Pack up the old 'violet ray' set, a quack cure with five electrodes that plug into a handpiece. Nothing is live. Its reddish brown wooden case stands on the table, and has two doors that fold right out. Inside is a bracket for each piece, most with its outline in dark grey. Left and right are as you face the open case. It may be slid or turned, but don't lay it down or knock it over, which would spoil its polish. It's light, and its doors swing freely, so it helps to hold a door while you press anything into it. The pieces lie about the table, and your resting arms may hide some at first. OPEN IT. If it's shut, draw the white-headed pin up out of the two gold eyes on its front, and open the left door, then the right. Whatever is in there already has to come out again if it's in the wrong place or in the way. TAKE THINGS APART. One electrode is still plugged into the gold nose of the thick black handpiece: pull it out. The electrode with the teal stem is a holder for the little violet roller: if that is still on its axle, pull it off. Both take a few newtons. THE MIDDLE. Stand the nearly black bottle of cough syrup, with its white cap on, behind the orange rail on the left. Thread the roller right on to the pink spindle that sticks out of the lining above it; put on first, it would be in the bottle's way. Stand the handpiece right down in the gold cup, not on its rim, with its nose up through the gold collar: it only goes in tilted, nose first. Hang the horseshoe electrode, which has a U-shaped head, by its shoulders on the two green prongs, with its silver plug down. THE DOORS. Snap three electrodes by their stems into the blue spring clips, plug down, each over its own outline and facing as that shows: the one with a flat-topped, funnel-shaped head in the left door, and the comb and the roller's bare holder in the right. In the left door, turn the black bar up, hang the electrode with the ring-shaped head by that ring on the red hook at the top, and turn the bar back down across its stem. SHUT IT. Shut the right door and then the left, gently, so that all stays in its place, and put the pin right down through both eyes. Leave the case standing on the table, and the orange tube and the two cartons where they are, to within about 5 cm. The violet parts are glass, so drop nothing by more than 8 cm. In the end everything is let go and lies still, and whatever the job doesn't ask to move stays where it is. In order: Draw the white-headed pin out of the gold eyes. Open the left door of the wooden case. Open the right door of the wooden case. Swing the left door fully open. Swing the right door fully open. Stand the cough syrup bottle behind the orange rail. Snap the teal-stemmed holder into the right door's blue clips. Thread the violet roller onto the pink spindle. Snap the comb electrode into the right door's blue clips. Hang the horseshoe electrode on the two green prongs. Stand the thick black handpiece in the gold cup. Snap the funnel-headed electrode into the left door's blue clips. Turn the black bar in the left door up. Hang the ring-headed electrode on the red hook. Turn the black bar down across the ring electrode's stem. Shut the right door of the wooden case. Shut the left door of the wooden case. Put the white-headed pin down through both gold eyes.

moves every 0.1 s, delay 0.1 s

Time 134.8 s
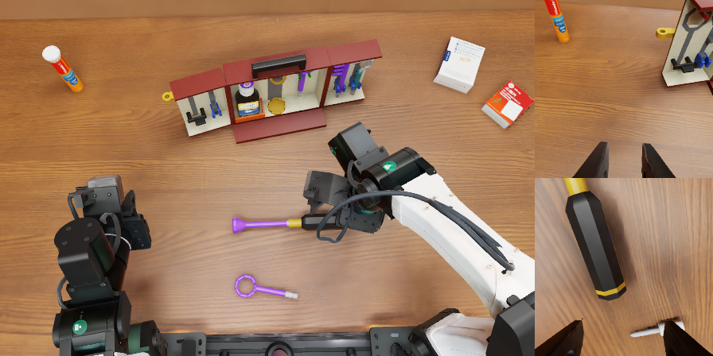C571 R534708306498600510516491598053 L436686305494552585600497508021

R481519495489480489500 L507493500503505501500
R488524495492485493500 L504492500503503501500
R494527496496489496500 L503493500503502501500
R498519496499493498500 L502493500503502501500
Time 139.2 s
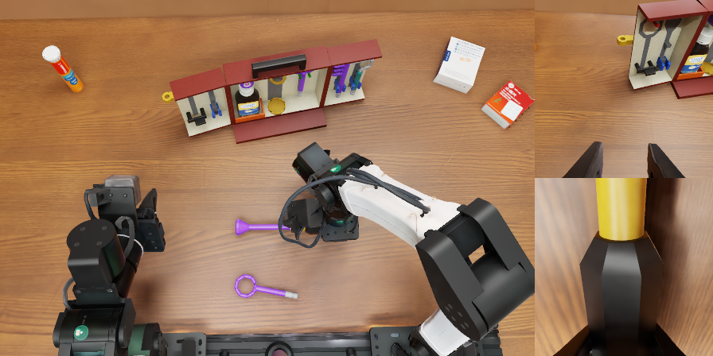C571 R530724304507600500495500600031 L450679305509549587599488497028

R472458513509510523490 L535482500497485476500
R474472505505512524490 L534481500498484476500
R475476505505513525490 L535476501500484475500
R477476502503513525490 L535473502501483475500
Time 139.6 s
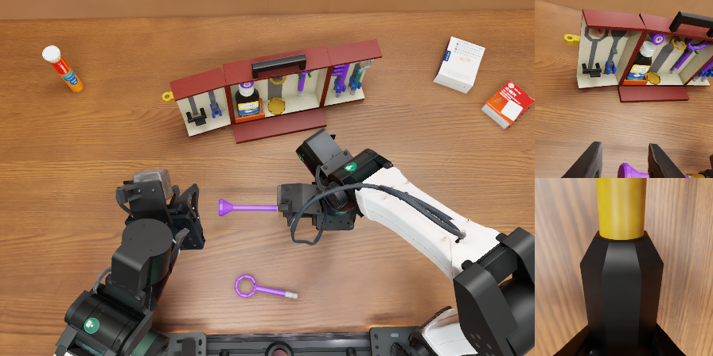C571 R522716307486599510503490599031 L467672304518548586594465500029

R476473503503513526490 L534476505501484476500
R475471504503513527490 L533478508501485477500
R474471502503513527490 L518492514500488484500
R473471501502512526490 L506503519499492491500
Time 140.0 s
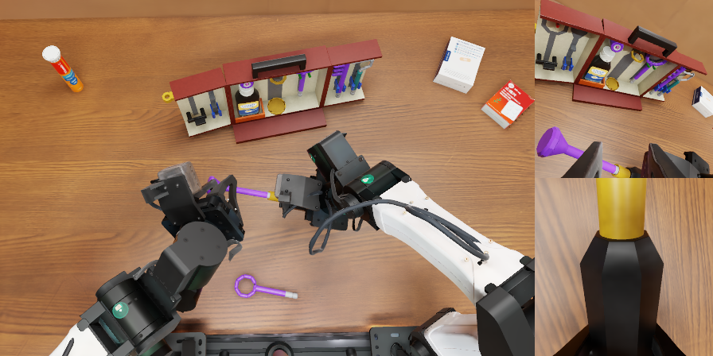C571 R515711309465592519516486598031 L481665306521543588583444507029

R473471500502511526490 L498506515499495496500
R472471499502510526490 L496507510499497499500
R473473499501511526490 L498508505
R473475498499510526490 L498509503
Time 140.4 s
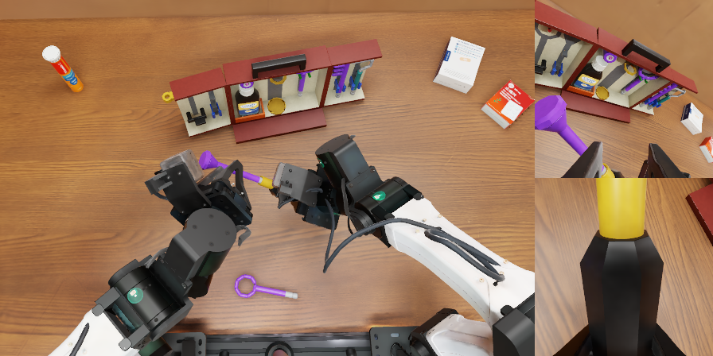C571 R508706312448579531530484594031 L481664310519540590580441510029

R479480500499511522490 L498510501497500502500
R484483503499512519490 L498510501497500502500
R488483503499509515490 L498510501497500502500
R491483502500506512490 L498510501497500502500
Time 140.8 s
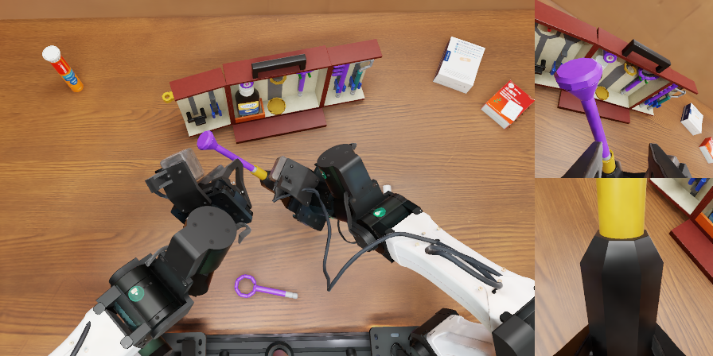C571 R503704314438569538542489590031 L481665310519541589580440510029

R494484501501504509490 L499509500
R495485500501502507490 L499508499
R495485499501501505490 L499507499
R495483500501501505490 L499505499
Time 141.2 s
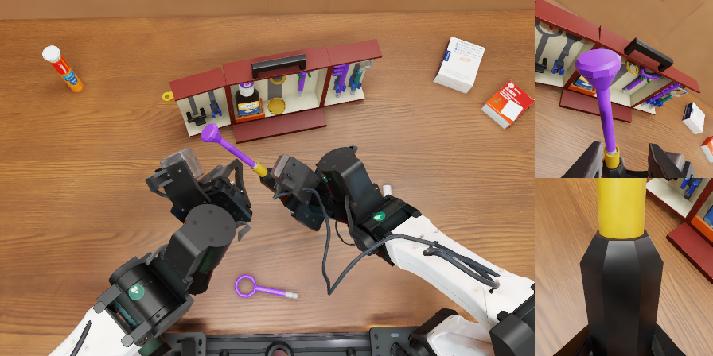C571 R503704314437567539545491589031 L481666311519542589580441511029

R495483500502501505490 L499505500
R495485500501501504490 L499503500
R496490500501500503490 L500502500
R497494501
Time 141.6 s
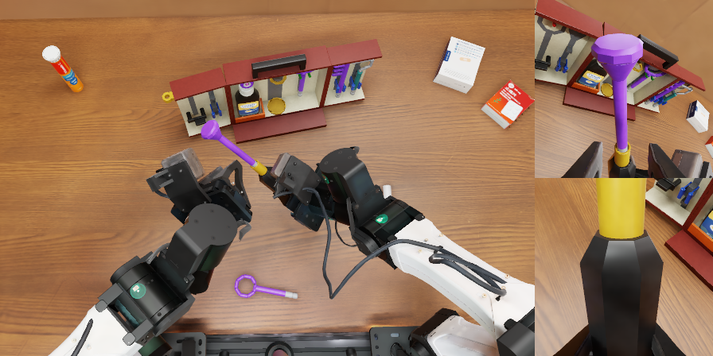C571 R502701314435565540546491588031 L481667310518543588581442512029

R498495502
R498496502
R498496502
R498496501
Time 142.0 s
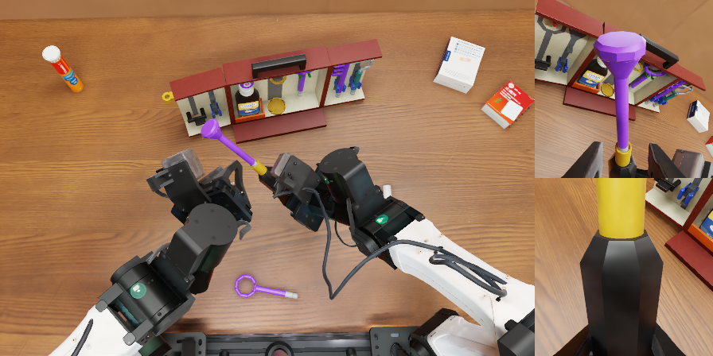C571 R502701314435564540547491588031 L481667311518543588581442512029

R499497501
R499497501
R499497501
R499497502
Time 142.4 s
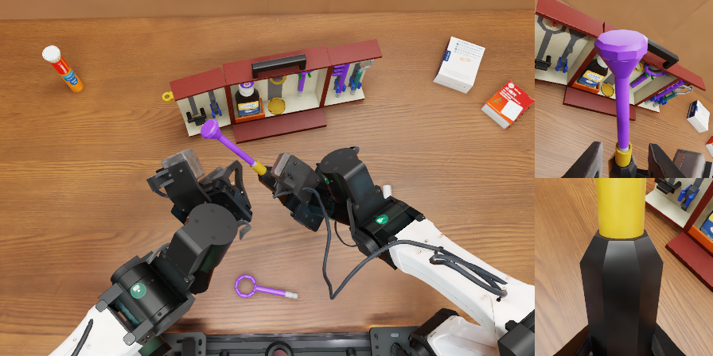C571 R502701314435564540546492588031 L481667311518543588581442512029

R499497502
R499498502
R500499501
hold
hold
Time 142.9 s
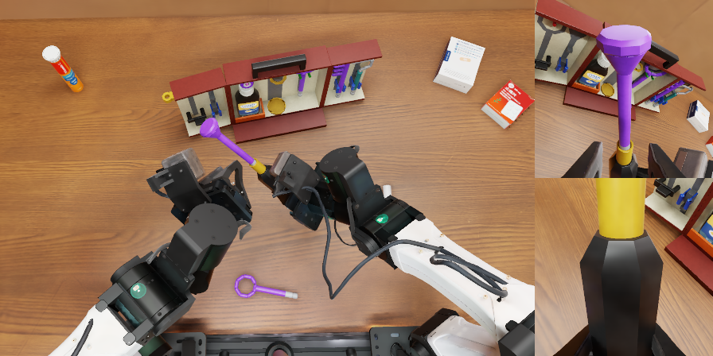C571 R501700314434564540546491588031 L481667311518543588581442512029

L501504508499501499500
L502508517498501498500
L503510520498502498500
L505514518497503499500
L506512514498504500500
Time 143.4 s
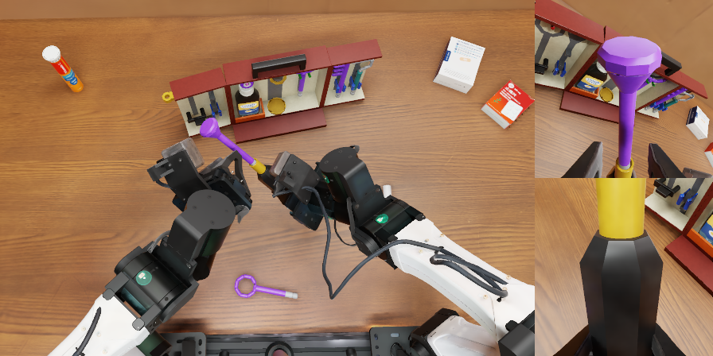C571 R501700314434564541546491588031 L481671316518545588579441514029

L506505514499503499500
L505504512500503500500
L504503512
L503500509
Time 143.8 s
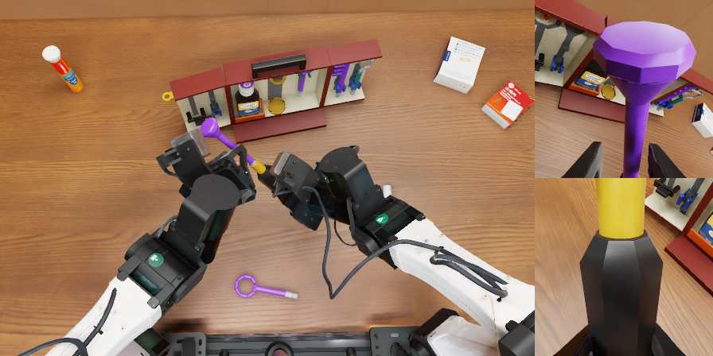C571 R501700314434564541546491588031 L482673321519546587579441513029

L502501507
L502499504
L501498503
L500497502
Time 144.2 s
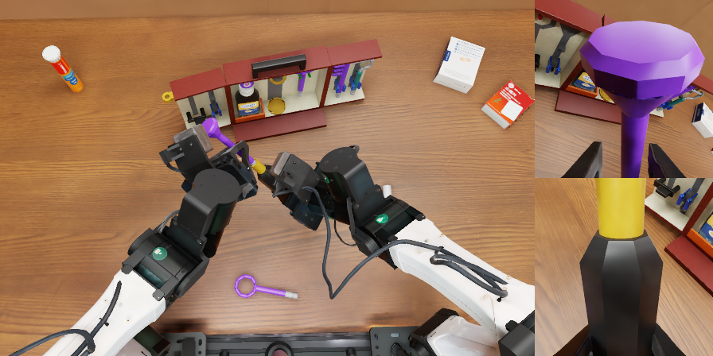C571 R501700314434564541546491588031 L483674322520546587580441513029

L500497502
L500497502
L500497502
L500497502
L501498501
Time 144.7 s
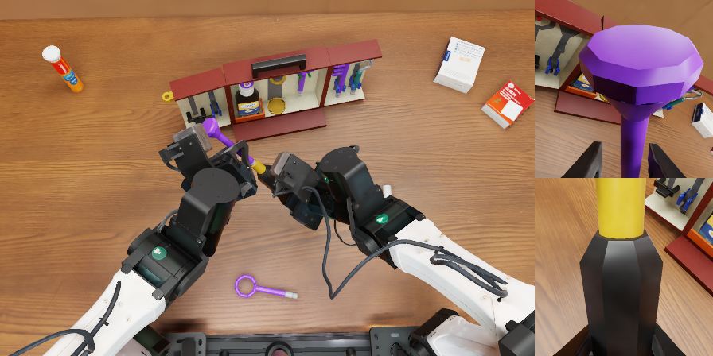C571 R501700314434564541546491588031 L482674322520546587580441513029

L501498501
hold
hold
L500498501
L500498501
L500498501
hold
L500498500
L500498500
L500498500
L500498500
L500498500
hold
L500498500
L500498500
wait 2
L500498500500500499472
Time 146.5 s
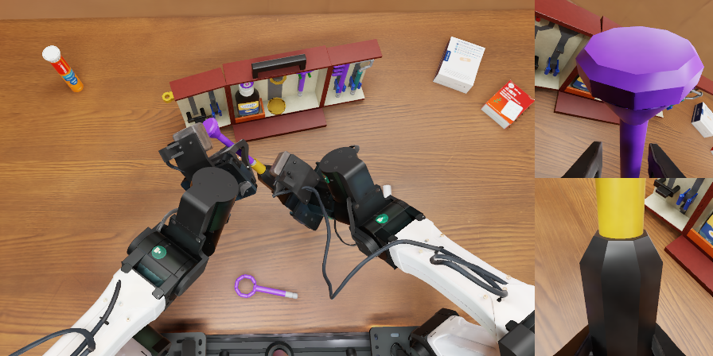C571 R501700314434564541546491588031 L483674322520546587580441512029

L500498500500500499472
L499499500500499500491
L499499500500499500491
L499499500500499500491
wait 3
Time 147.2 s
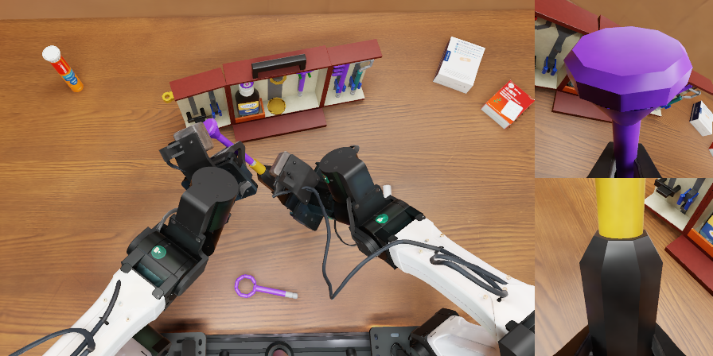C571 R501700314434564540546491588032 L483674322521546586580441512010

hold
R503507499498501498490 L496489502503497499491
R505512499496501497490 L494481503505496498491
R507516498495502496490 L492476504507495497491
R507519496495501496490 L492475504507495497491
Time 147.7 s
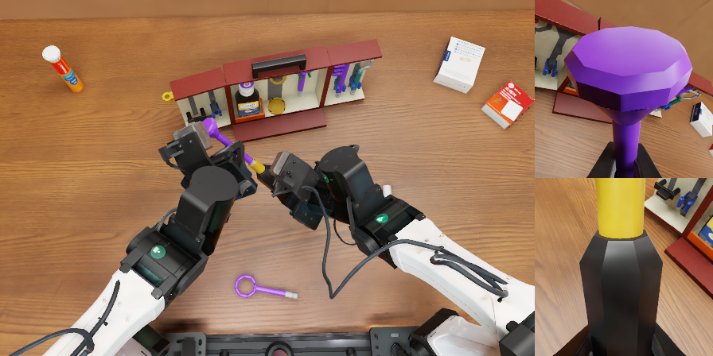C571 R501699314434563540545491589032 L483672322521545587580441512010

R509523494494502494490 L491478505507494497491
R511526493493502493490 L489477506507493497491
R512528493493503493490 L487477507508492497491
R514530492492503492490 L485476508508491498491
R515532491492503492490 L483476508508490498491
R516534490491503491490 L482475509509489498491
R517535489491504491490 L482474509509489497491
R518536490491504491490 L481474510509489497491
R519537489491504490490 L481474510509489497491
R519539488491504490490 L481474510509489497491
R519538488491504490490 L481474510509489497491
R519539488491504490490 L481474510509489497491
R519539488491504490490 L482475509509489497491
R519539488490504490490 L482475509509489497491
R520539487490504490490 L482475509509489498491
R519538488491504490490 L482475509509489497491
R519539488491504490490 L482475509509489497491
R519539488491504490490 L482475509509489497491
R522544486489505489490 L480479509508488498491
R525549484488505487490 L478482510507488499491
R525549484488505487490 L478482510507488499491
R525549484488505487490 L477478510508487498491
R525549484488505487490 L477475510509487498491
R526550484488505487490 L476472510510486498491
R526550484488505487490 L475469511511486497491
R526551483487505487490 L474466511511485497491
R527551483487505486490 L474464511512485497491
R527551483487505486490 L474463511512485496491
R526551483487505487490 L473464511512485496491
R526551483487505487490 L474464511512485496491
R527551483487505487490 L474464511512485496491
R527551483487505486490 L474464511512485496491
R526551483487505486490 L474464511512485496491
R526551483487505487490 L473464511512485496491
R527551483487505487490 L474464511512485496491
R527551483487505486490 L474464511512485496491
R529556481486506485490 L473466511512485497491
R532560480485506484490 L473469512511484497491
R532561480485506484490 L473469512511484497491
R532561479485506484490 L471465512512484497491
R532561479485506484490 L471465512512484497491
R532561479485506484490 L471466512512484497491
R528555479486505486490 L476468509511486497491
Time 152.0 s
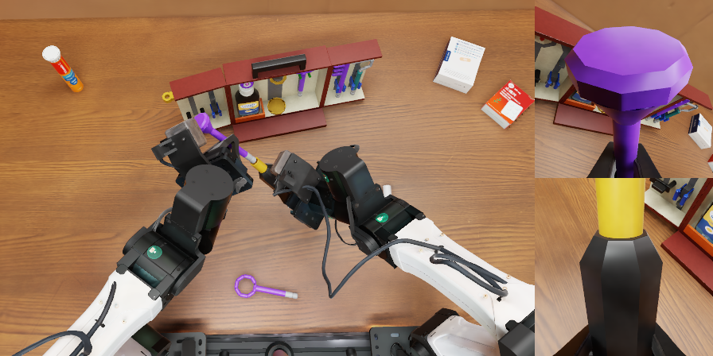C571 R506708311441572537548494588032 L476663326511534593576437514010

R516528491494503492490 L492493501502495500491
R510515495497503496490 L498503500499498501491
R508511496497502497490 L500501500500499501491
R506508497497501498490 L501501500
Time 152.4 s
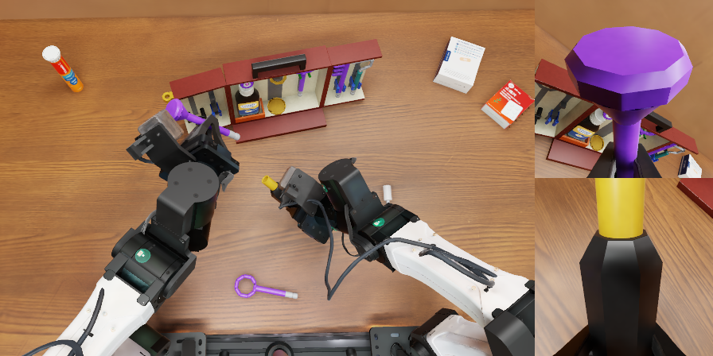C571 R509714309446577535549495587032 L473658326504530595574435517010

R503505498 L502503499
R502503498 L504504499
R501502498 L505507499498503501491
R501502499 L505508499498503501491
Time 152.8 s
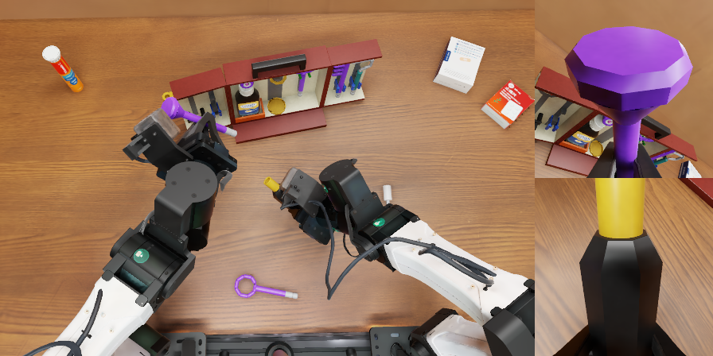C571 R510715309447578534550495587032 L472657327503528596574434517010

L505508499498503501491
L506509499498503501491
L505508499498503501491
L505508499498503501491
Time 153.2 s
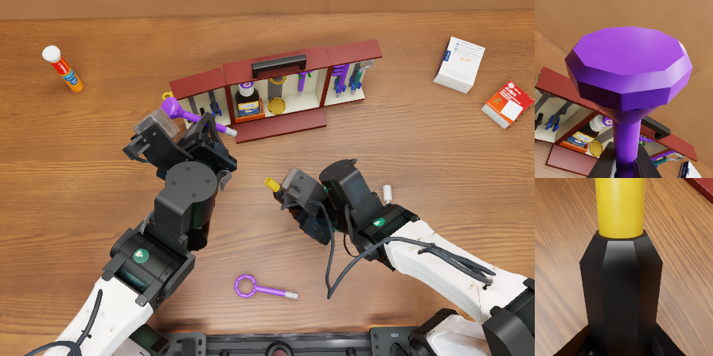C571 R510715309448578534550495587032 L472657327503528596574434517010

L505508499498503501491
L504508499498502501491
L503508499
L502508499
L502507499
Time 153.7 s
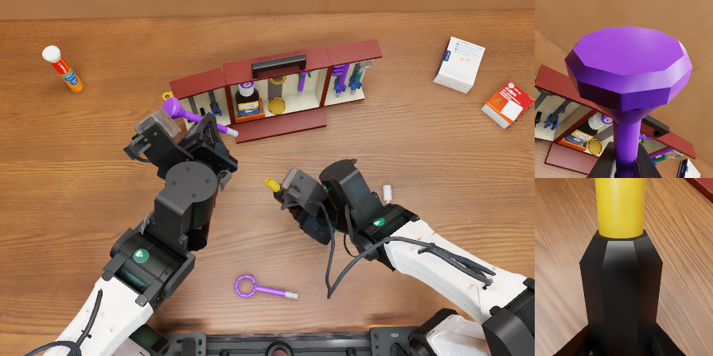C571 R510715309448578534550496586032 L473658326504529596574435516010

L502505500
L501503500
L500503500
hold
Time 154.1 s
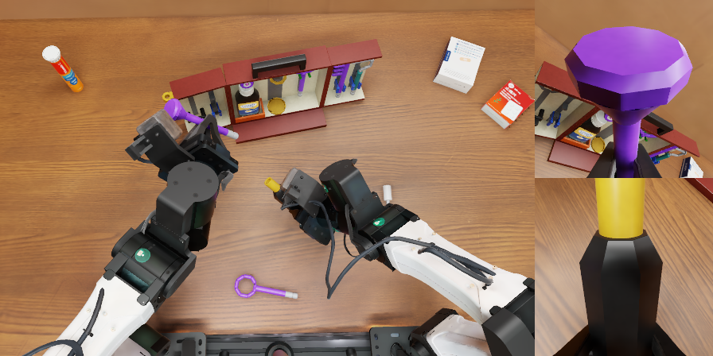C571 R510715309448578534550496587032 L473659326504530595574435517010

hold
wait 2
R499500504502504501490 L498519503496502506491
R497499507504507502490 L495538505492503511491
R494489520507514504490 L488549507491502518491
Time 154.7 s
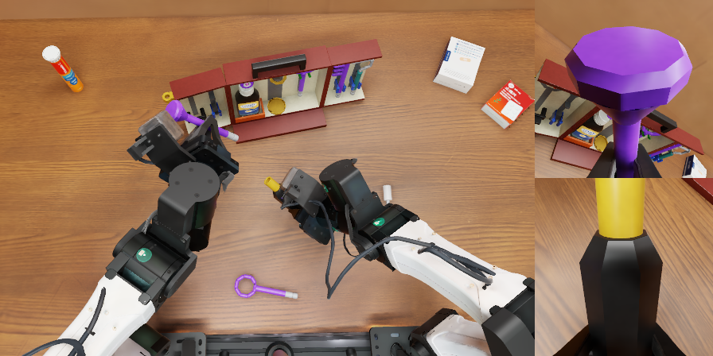C571 R509714310447576537552495585032 L473664327505534594577439518010

R493482530508519504490 L480547508494499521491
R492481532508523504490 L477542507497499523491
R492479535508525504490 L477543506497499524491
R493479536509526504490 L475543506496499526491
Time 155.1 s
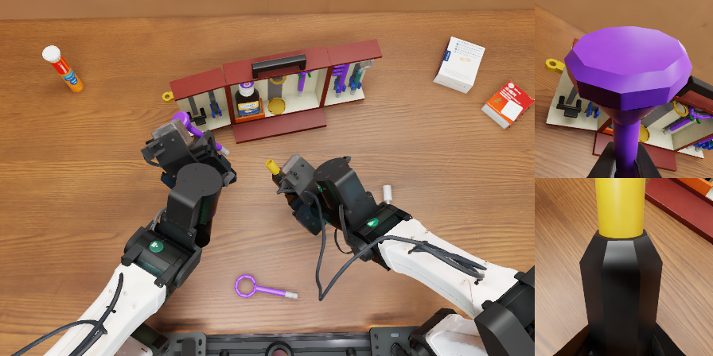C571 R508712317452572550567494574032 L468680329499539592588457519010

R494481536509527504490 L474543506496499526491
R495486536509528504490 L474542506496498527491
R495488536510528504490 L474543505496498527491
R496492536510528504490 L476535507497498525491
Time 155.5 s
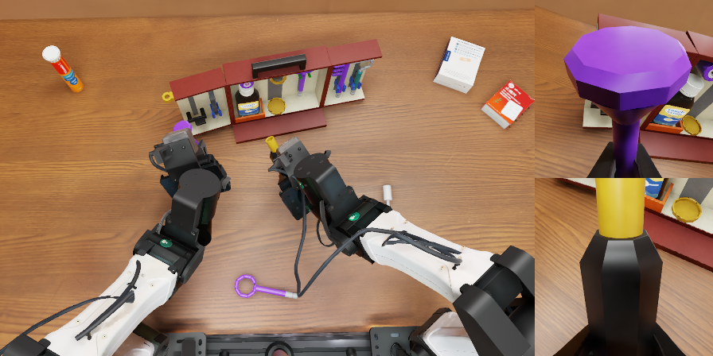C571 R506712327465568564583492555032 L463695331491541591596480519010

R497495535510528505490 L478526509498497522491
R497497535510529505490 L483509510501497516491
R497498534510529505490 L486498508503497512491
R497498535510528504490 L487495505503497507491
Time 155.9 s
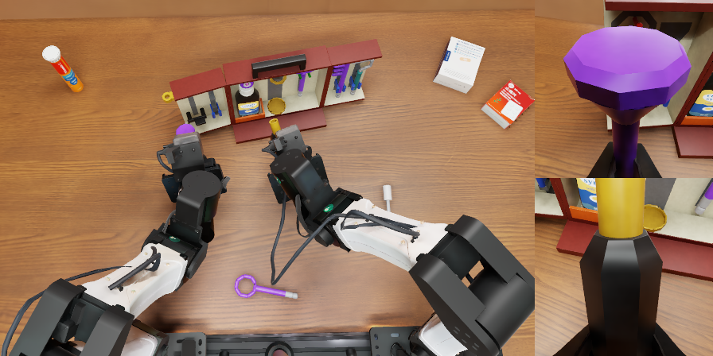C571 R504716336481565574595492531032 L460701334485538591598496518010

R498497536511527503490 L489497502501496505491
R501494536509520502490 L490500501500496503491
R504492534507514500490 L491500501500496502491
R506494524505509499490 L491500501500496502491
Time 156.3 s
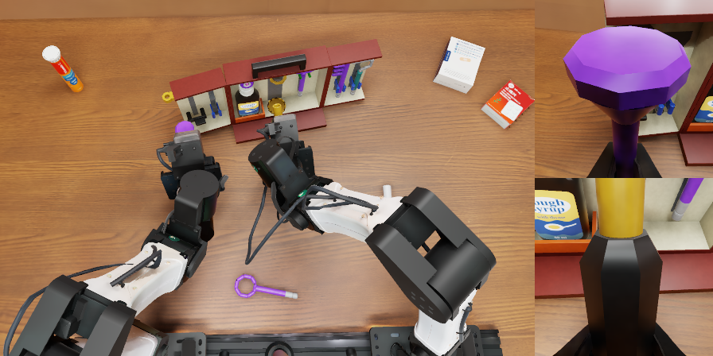C571 R503719345494561579599492513032 L459700335484536592598499517010

R509498517504507498490 L492499501500496501491
R508498510503506497490 L493499501500497501491
R504494508504504498490 L495499501
R502490508505504499490 L497499501
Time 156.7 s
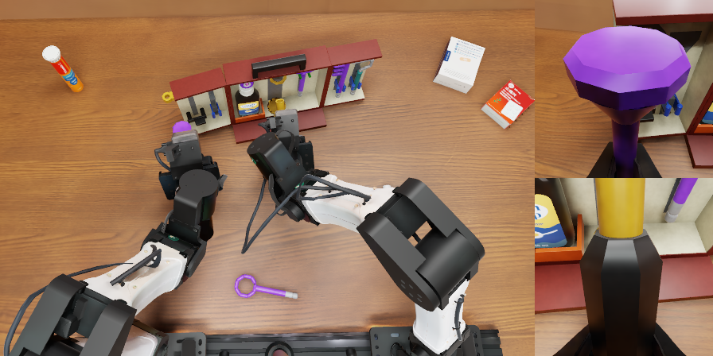C571 R505722347498562578599491510032 L457700335481536591598500520010

R501489509505504499490
R501489509505504499490
R501489509505504499490 L501498501
R502491506504503499490 L501498501
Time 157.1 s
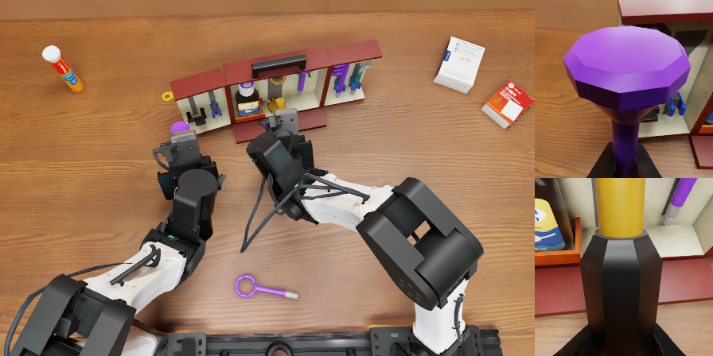C571 R505720349499561580599490508032 L457701334481537591598500521010

R501495503502502500490 L501498501
R500497502 L501497501
R499498501 L501497501
L501497501
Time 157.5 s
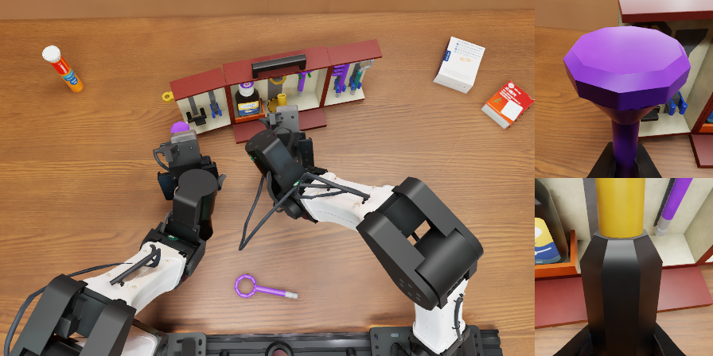C571 R505719349501559581599490506032 L457701334481537591598501521010

L501497501
L501497501
L501497501
L501497501
L501497501
L501497501
L501497501
L501498501
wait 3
R499500505
R498500510
R497501514
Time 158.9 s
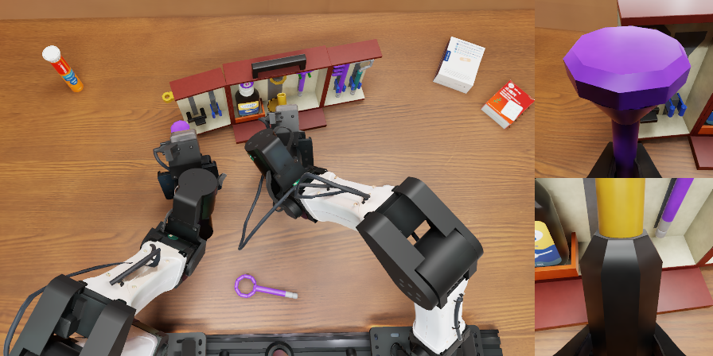C571 R505719351501559581599491506032 L457700335481537591598500521010

R498502515500499499490
R499503514
R499503513
R498501510
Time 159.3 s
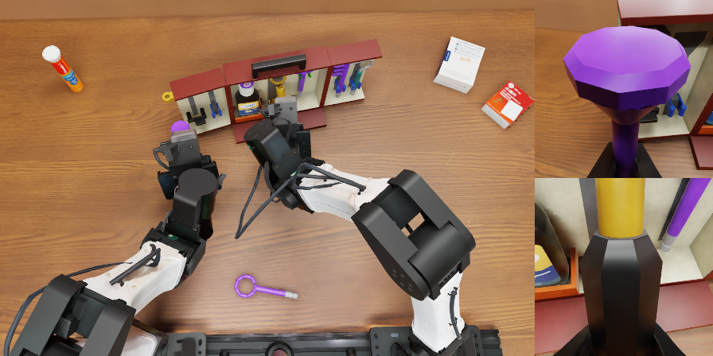C571 R504719355501559581600492505032 L457700335481537591598500521010

R498500507
R498500504500498498490
R500501502500498498490
R501502502499498498490
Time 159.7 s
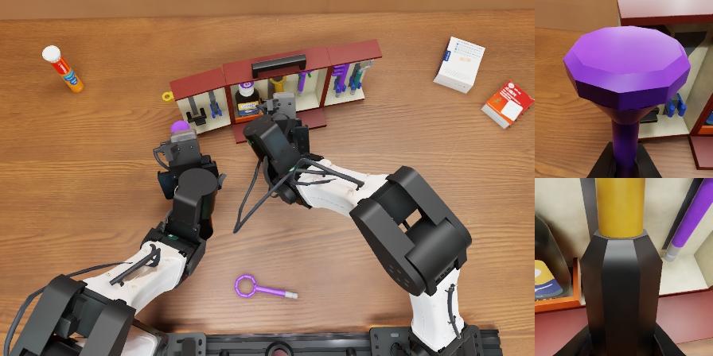C571 R503719356500558581600492505032 L457700335481537591598500521010

R501502502
R501502502
hold
hold
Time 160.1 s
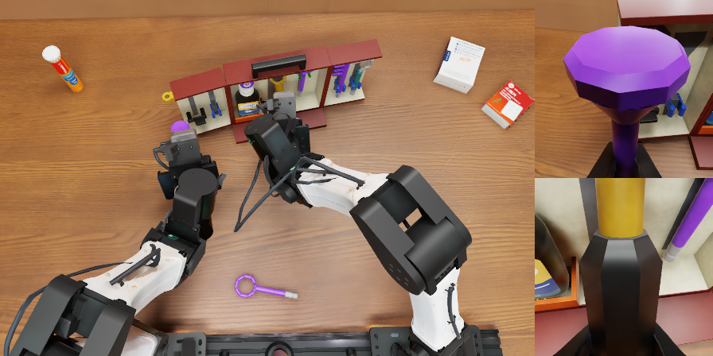C571 R504719357500559581599491507032 L457700335481537591598500521010

hold
hold
hold
hold
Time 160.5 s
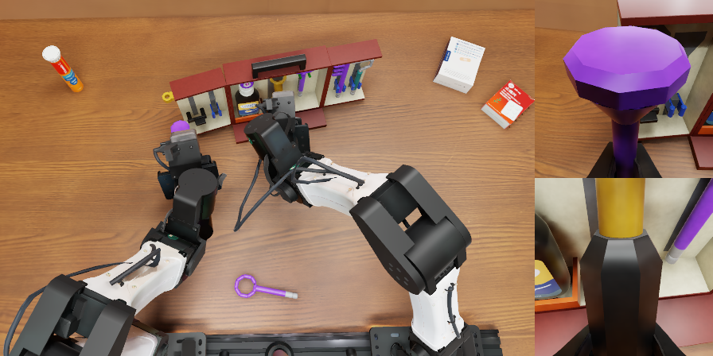C571 R503719357500559581599490507032 L457700335481537591598500521010

R499495502502500501490
R498489505503500501490
R500488509505501501490
R502487512506502500490
R506495508506502498490
R509503503505502497490
